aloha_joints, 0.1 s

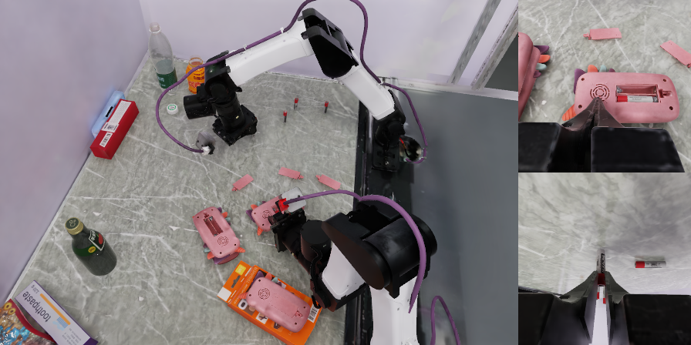R joints 15 133 106 -75 8 -37, 369 -249 44, -14 -18 -97, 80 -60 -1, 9. L joints -48 114 20 81 -1 -1, 267 7 39, 67 -72 -21, -73 -68 1, 0. Camera 216 461 850, 10 -58 -81, -98 -19 1
[-0.846, 1.991, 0.347, 1.414, -0.022, -0.009, 0.00, 0.269, 2.315, 1.855, -1.305, 0.134, -0.647, 0.11]

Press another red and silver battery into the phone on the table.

[-0.843, 1.978, 0.352, 1.372, -0.017, -0.008, 0.00, 0.289, 2.255, 1.852, -1.272, 0.075, -0.606, 0.00]
